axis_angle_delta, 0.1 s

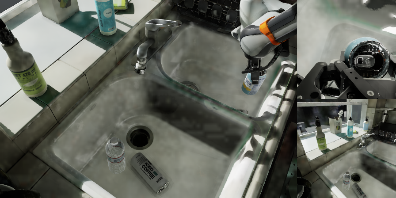R 307 -300 -52, -32 -10 -94, -26 96 -2, 65. Camera 305 477 668, 33 -50 -80, -84 -55 0

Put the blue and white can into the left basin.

position: 0.0 0.9 0.9; rotation: 0.78 0.61 -0.12 1.4; gripper: 6.4
